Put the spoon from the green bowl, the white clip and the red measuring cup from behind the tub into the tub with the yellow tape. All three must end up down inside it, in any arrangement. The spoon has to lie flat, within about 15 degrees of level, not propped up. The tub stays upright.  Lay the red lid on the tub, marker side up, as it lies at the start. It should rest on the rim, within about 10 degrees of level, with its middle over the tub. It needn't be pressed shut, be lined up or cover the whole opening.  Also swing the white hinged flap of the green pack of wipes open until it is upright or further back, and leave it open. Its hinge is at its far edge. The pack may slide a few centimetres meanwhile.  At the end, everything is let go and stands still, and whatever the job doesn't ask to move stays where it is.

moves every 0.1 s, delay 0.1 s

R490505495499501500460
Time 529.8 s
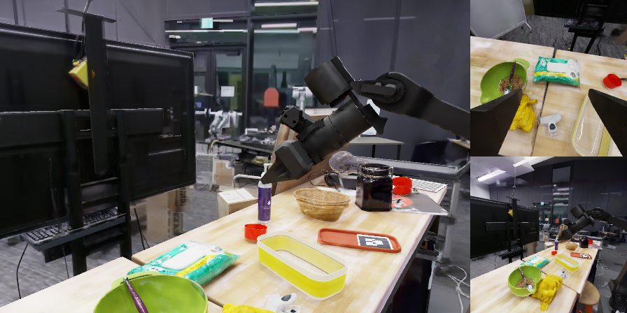C510 R517538400431564535545499589087

R481511490498501499460
R466520483496503498464
R457525478495504497485
R450529475494506497505
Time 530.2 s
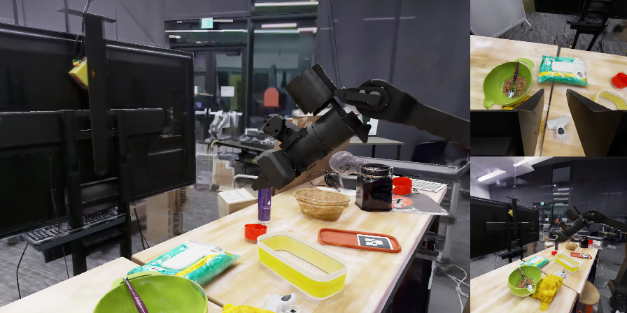C510 R507543395434566534547501588032

R448529474495507497500
R447529473495508497500
R446530472495508496500
R447530473495509496500
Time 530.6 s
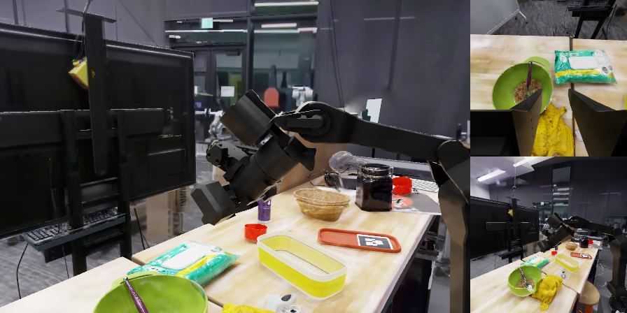C510 R486555384440572536555505583033

R447531474495510496500
R456531484496508499500
R465532492498505501500
R476529502499503500500
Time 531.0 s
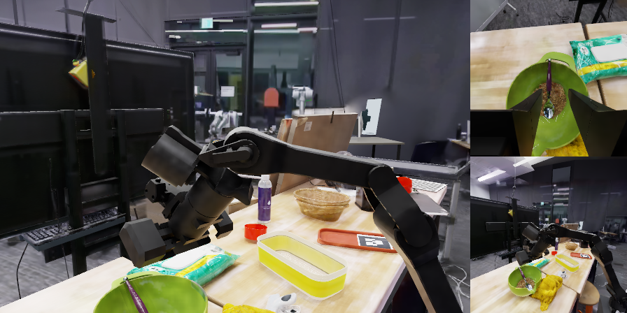C510 R467568375448576538565507576033

R485524506499501498500
R494512504
R498503502
hold
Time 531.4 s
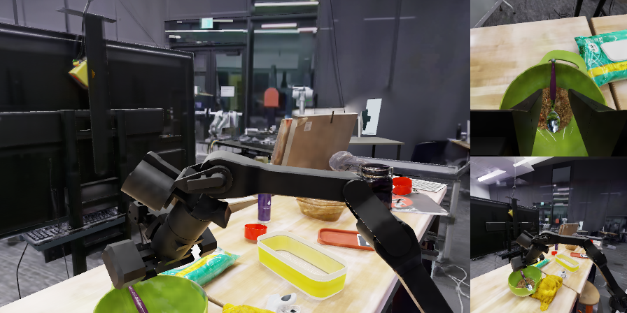C510 R461576377449577538566507575033

hold
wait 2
R496509502500500499500
R493518505500501498500
R490526509500501497500
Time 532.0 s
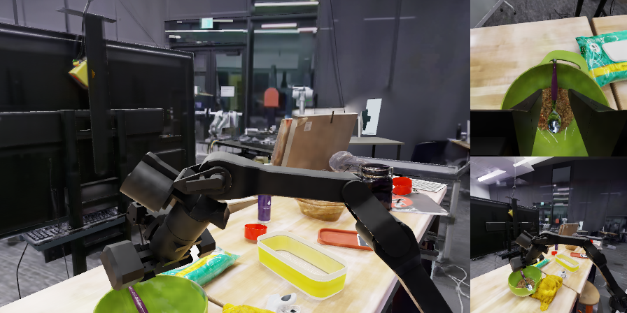C510 R460578377450578538566507575033

R489527509499501497500
R490523508
R492517506
R493513506
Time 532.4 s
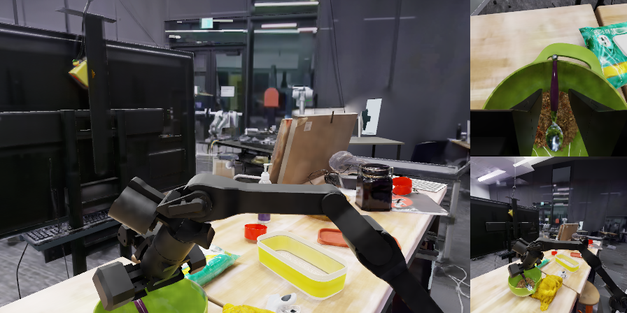C510 R456588381453580538567505574033

R493513506
R496508504
R499503501
hold
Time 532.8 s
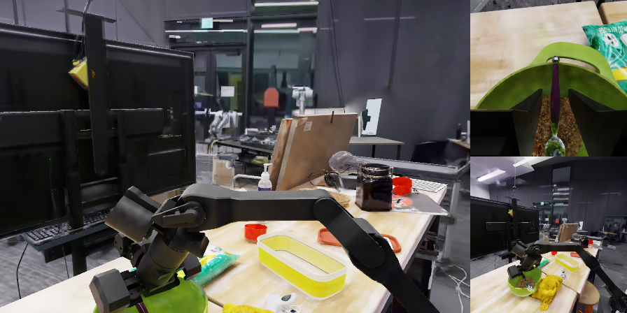C510 R454592382453580538567505574033

hold
hold
hold
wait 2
R500500501500500499467
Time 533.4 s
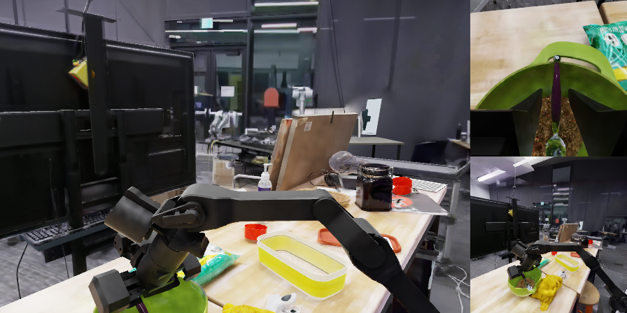C510 R454592382453580538567505574033

R500500500500500499467
R500500500500500500482
R500500499500500500490
R500500500500500500490
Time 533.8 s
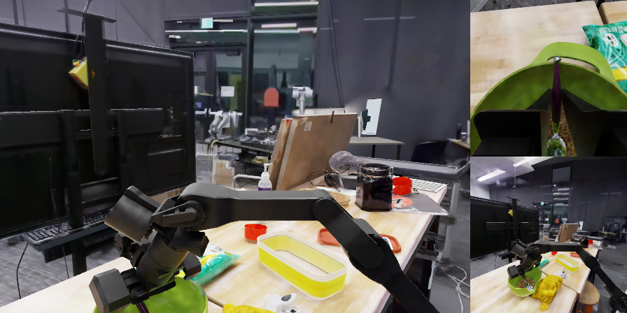C510 R454591382453580538567505574010

R500500500500500500490
R503490500500500501491
R506478498500500503490
R512461499501500506490
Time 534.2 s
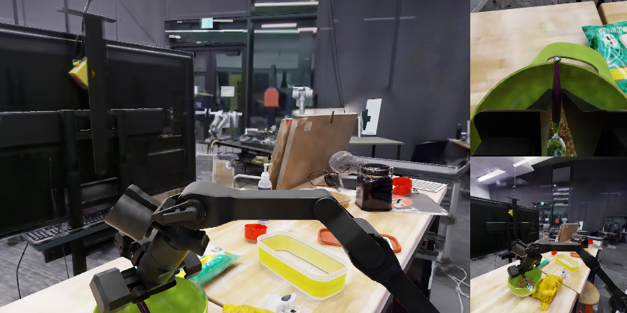C510 R455589382453580538567505574010

R515450498501500507490
R522455505501500505490
R527462513
R535479526500499494491
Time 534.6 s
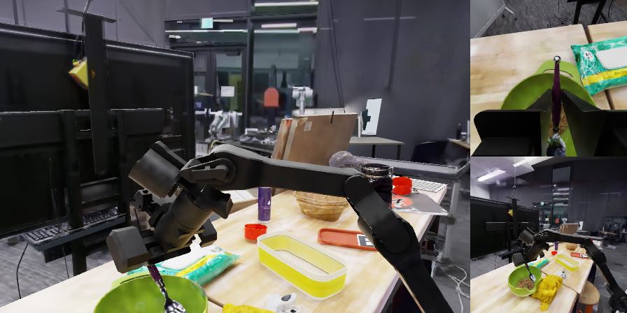C510 R462572383447575539567509574010

R542490535499499488490
R548497541497500485490
R549500542495501485491
R549503543495502489491
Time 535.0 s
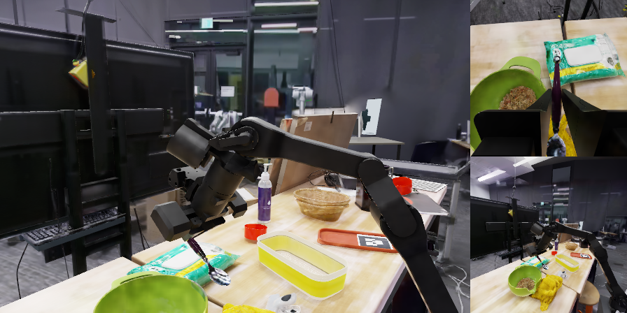C510 R479568397459584536567501574010

R550505544496502491491
R549508544497502492491
R549512543497501491491
R549515543497501490490
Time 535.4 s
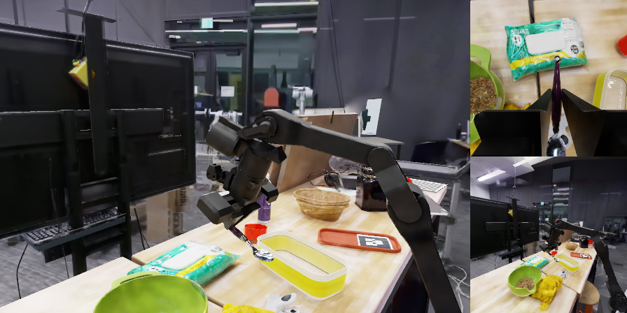C510 R499570415472590532569496572010

R548518542497501489491
R548520542497502489490
R547522541496502489491
R543521538495502490491
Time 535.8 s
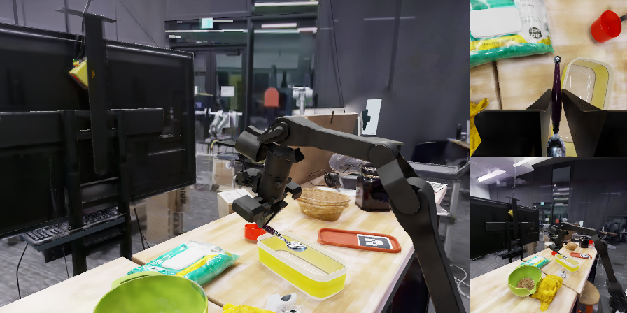C510 R518577433486595529570489571010

R540520535495501491491
R529515526496501494491
R521510519497500496491
R510504509
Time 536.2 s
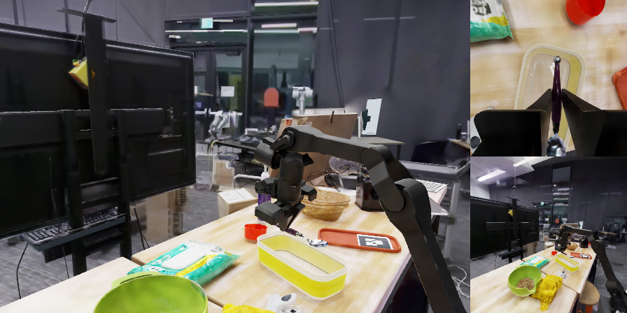C510 R532584446497597523570485570010

R503501502
hold
hold
hold
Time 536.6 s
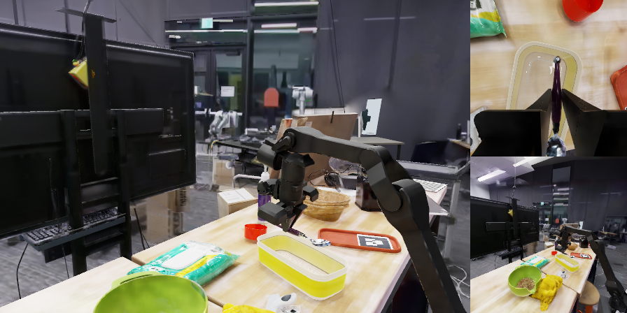C510 R534585447498598522569485571010

hold
R499513501
R499526502
R500534503
R500535503500501500491
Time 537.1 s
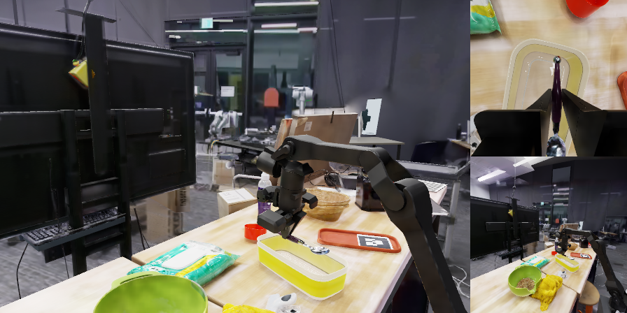C510 R533592447498598522569485571010

R500527501
R500521501
R500518501
R500518500
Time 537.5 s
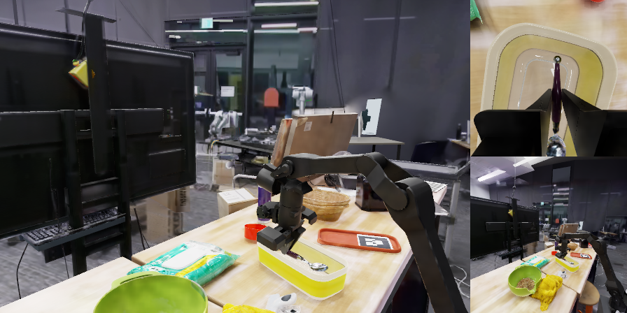C510 R533602448498598522570485570010

R500512499
R500504500
hold
hold
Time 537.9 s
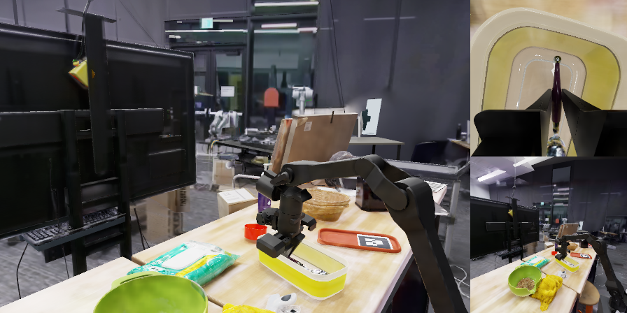C510 R533606448498598522570486570010

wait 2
R500500500500500500514
R501501500500500500511
R500500500500500500510
R501500499500500500495
hold
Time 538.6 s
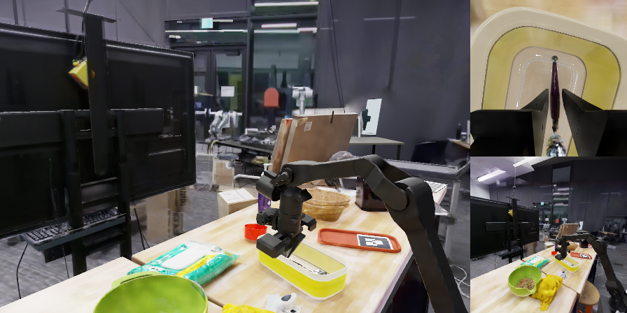C510 R533606448498598522570486570019

hold
hold
hold
R500489500
R500478500
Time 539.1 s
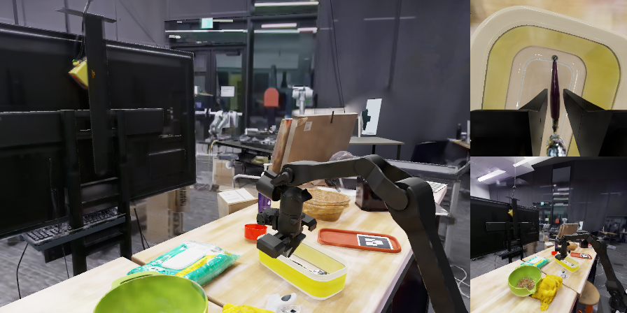C510 R533605448498598522570486570020

R499467502
R499462504
R499472507500502500500
R498483509500504501500
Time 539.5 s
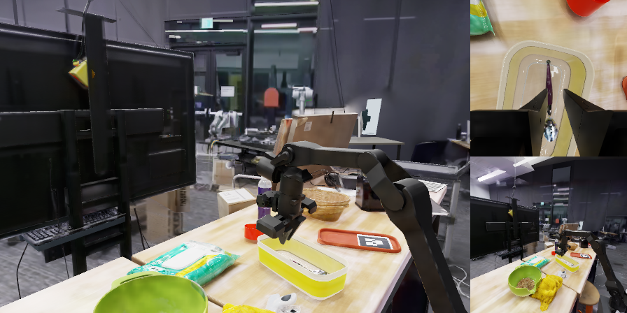C510 R533592449498597522570485570020

R497492512501512506500
R497492514502520510500
R495494522503529515500
R493494529504533518500
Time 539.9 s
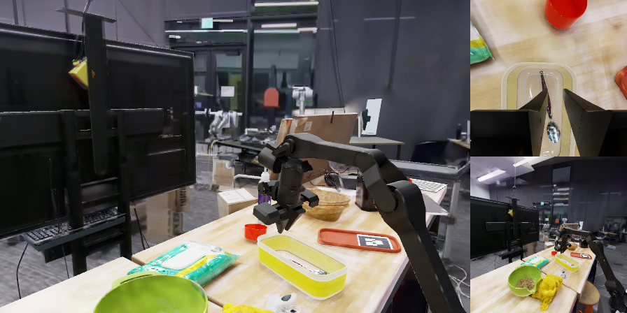C510 R532588455494597525584492554020

R492497535504536520500
R491497538505538520500
R492497536504535518500
R493497532504532517500
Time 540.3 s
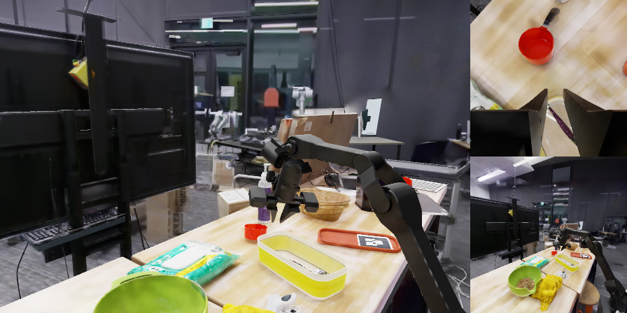C510 R528587468484591537599515506020

R495499524503523513500
R497500518503517509500
R498500508501508504500
R499500503
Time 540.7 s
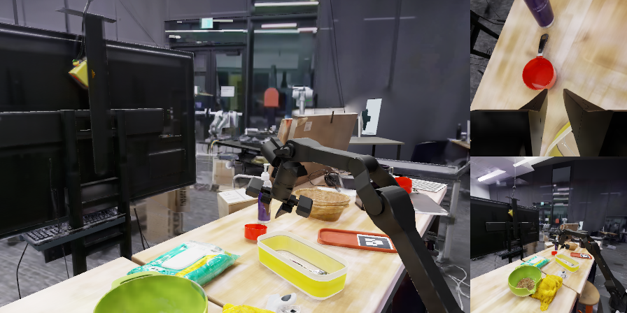C510 R527587477483587546593530477020

hold
hold
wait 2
R499509505501501499508
R497517511502501498508
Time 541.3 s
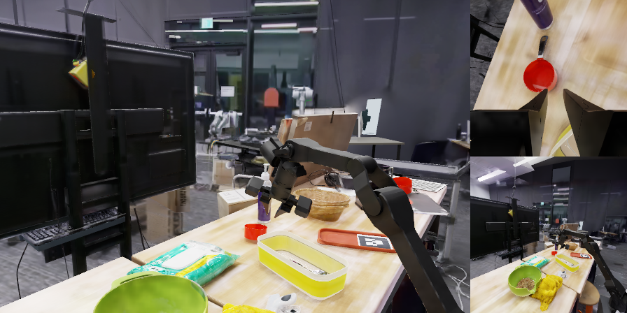C510 R526587478483587547592531476022

R497524514502502497500
R498526516502503497500
R497521514501502498500
R497517510
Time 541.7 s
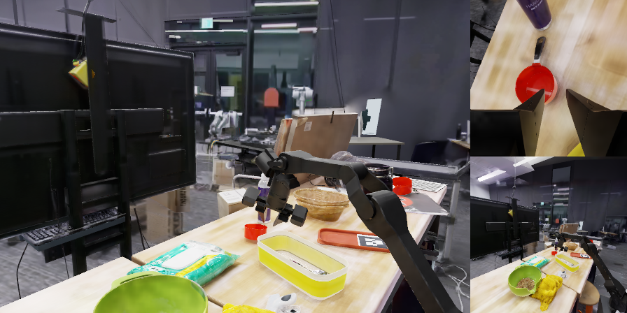C510 R525596484487586549593528475027

R499513508
R499512508
R500508505
R499502502
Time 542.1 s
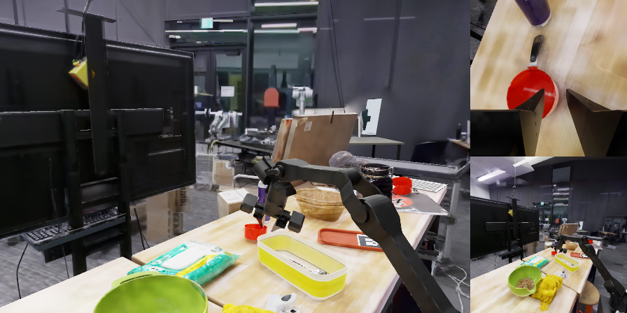C510 R525602487488586549592528474027

hold
hold
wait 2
R499499500501500499472
R500500500501500499472
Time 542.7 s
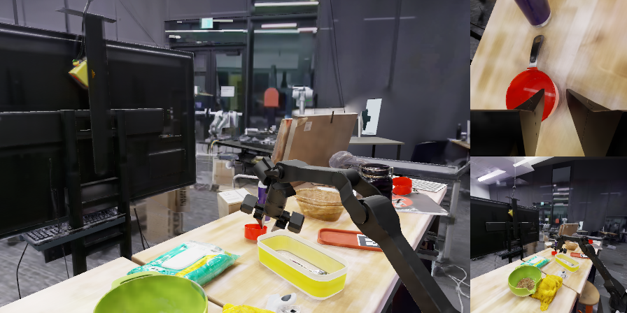C510 R525602487488586549593528474020

R500500500500500500487
hold
hold
hold
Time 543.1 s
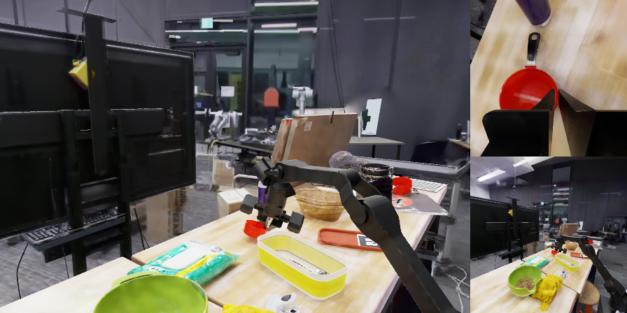C510 R524602487488586549593527474003

R501489497502500500498
R503477495503500501498
R505463490503500502498
R507453486503500503498
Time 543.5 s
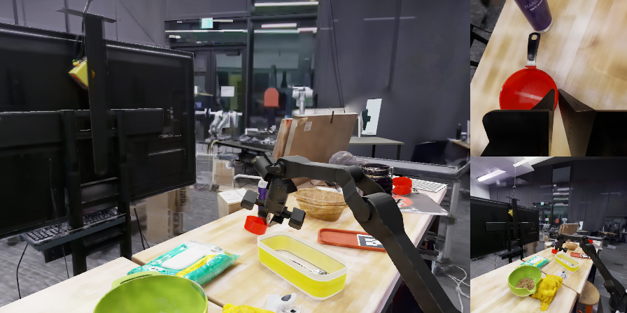C510 R525596486488585552592529475003

R513460473499497497498
R516470463495493492498
R521485450492489487498
R526492443492487486498
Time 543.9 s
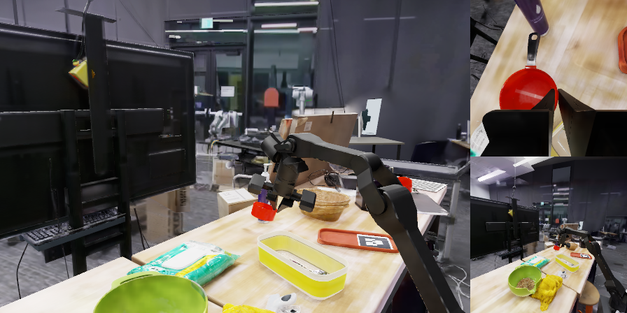C510 R531582474490587548595522480003

R528496439493487486498
R528495440494487487498
R527495440494486487498
R527495439494485487498
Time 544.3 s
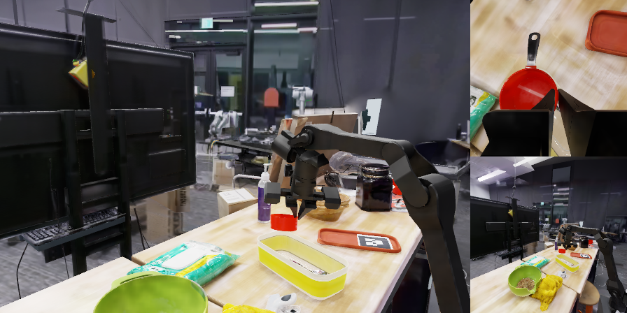C510 R542579450499592539600503497003

R525495444495486488498
R523496448496487489498
R518497461497491491498
R514498471497493493498
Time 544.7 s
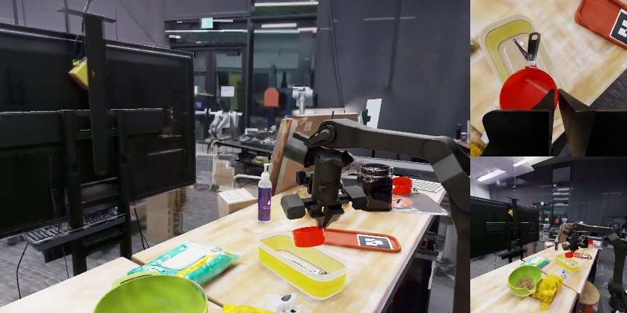C510 R552577428507594533598487516003

R507498486499496497498
R502499496
hold
hold
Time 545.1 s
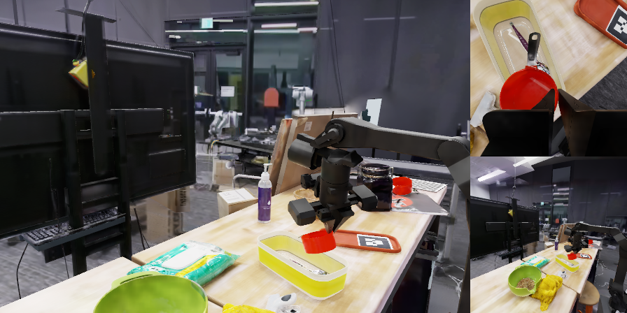C510 R554576423509594532596483521003

hold
R500511500499500502498
R499521500498501504498
R499531500497501505498
R498535500496500507498
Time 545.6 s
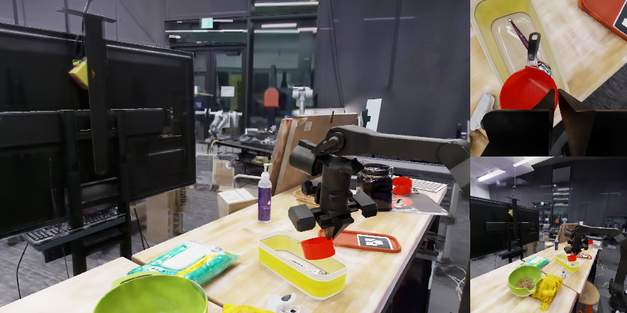C510 R554582423506595530597487521003

R499531500497500506498
R499525500498500504498
R499518500
R499516500
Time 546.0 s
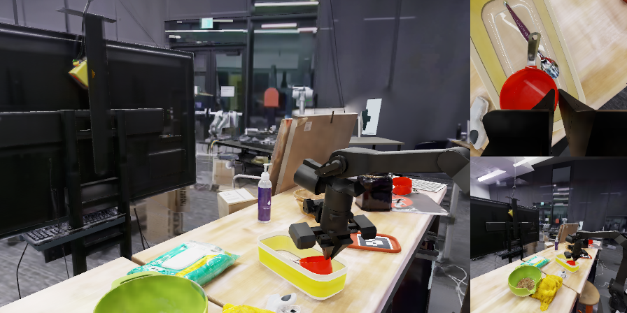C510 R554593423500596527598494521003

R500515500
R500516500
R499509500
R500504499
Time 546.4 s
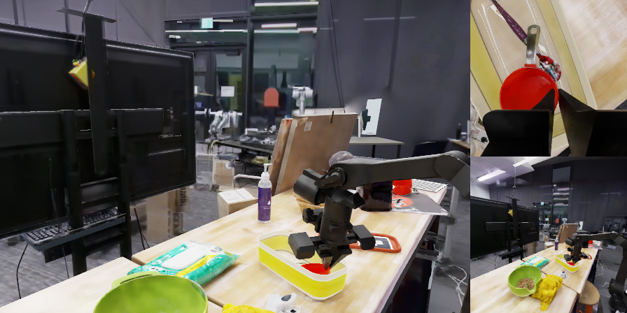C510 R554599423500596527598494521003

hold
hold
R500500499500500500514
R500500499500500500514
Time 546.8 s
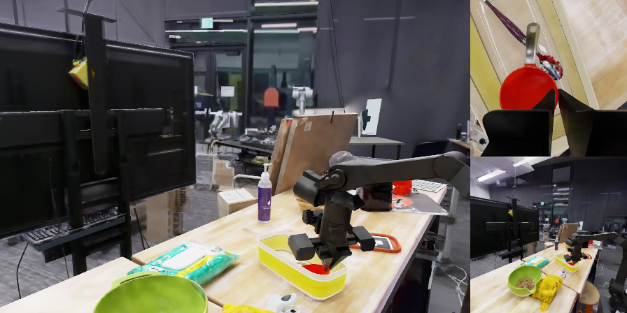C510 R554599423500596527598494521003

R500501499500500500512
hold
hold
hold
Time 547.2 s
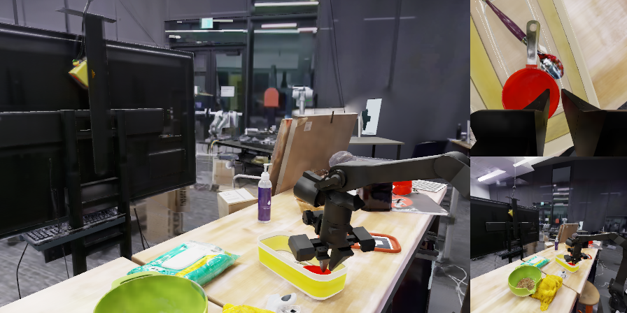C510 R554600423500596527598494521015

hold
R500487500
R500475500
R498465498
R496463494
R493475491499495499500
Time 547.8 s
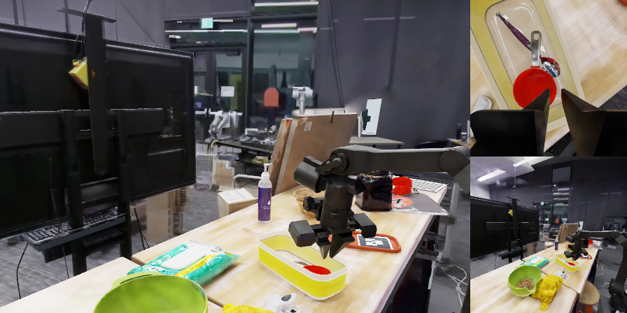C510 R553589423500596527598495521015

R492488490499490498500
R484499481499478497500
R477502473499468497500
R469508463499459495500
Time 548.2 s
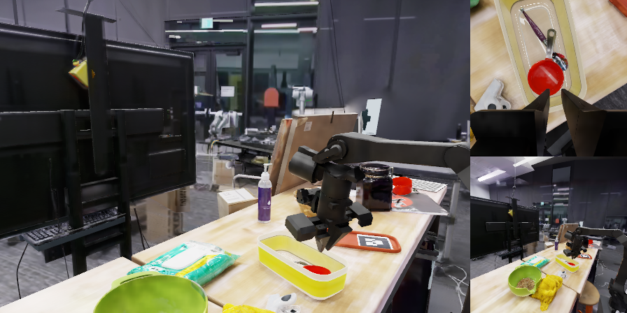C510 R548585417497596526591492541015

R464512457500455495500
R464514457500456495500
R467513460500459495500
R475509469501469496500
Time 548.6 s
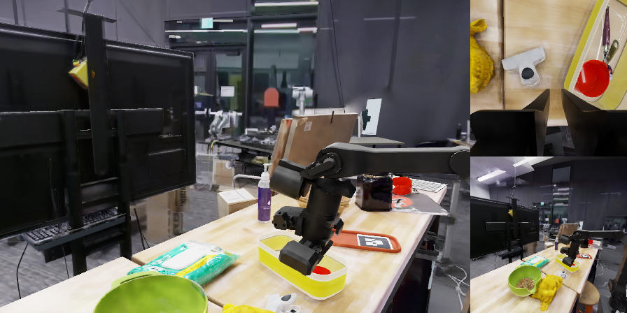C510 R535589400489597521551487585015

R482507478501477497500
R492504490500489499500
R497502497500496499500
hold
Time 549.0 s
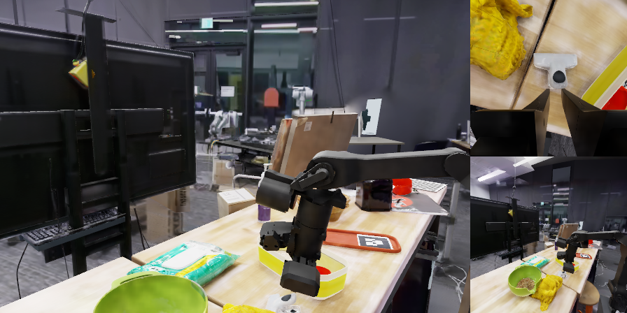C510 R529591393487598518525486596015

hold
hold
hold
R499509503500500500540
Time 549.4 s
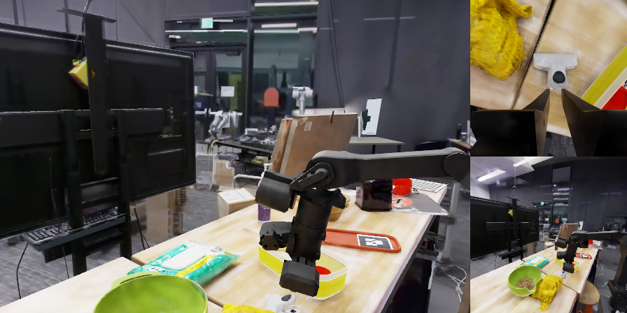C510 R529591393487598518526485596015

R498518506500500500540
R497525508499500500528
R496526508499499500506
R497522506
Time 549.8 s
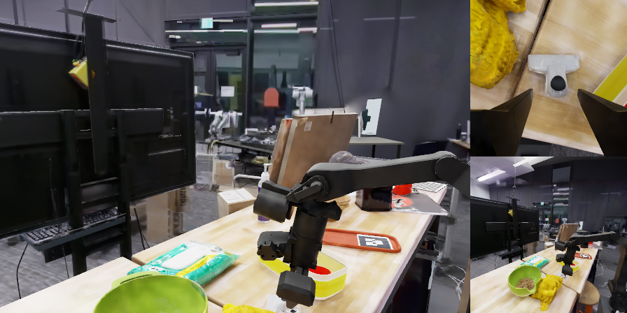C510 R528599395488598518526486596058

R497517505
R498515503
R498515503
R499508502
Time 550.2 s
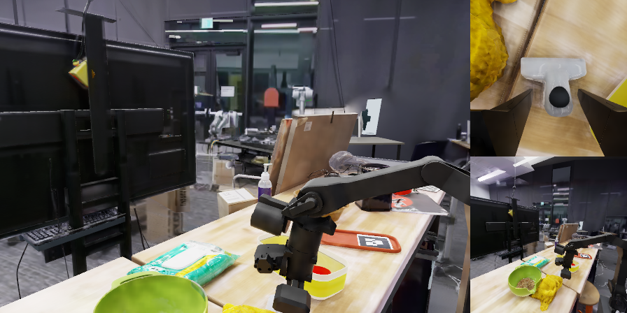C510 R527606397487598517525486596058

R500503500
hold
hold
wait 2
R500500500500500500460
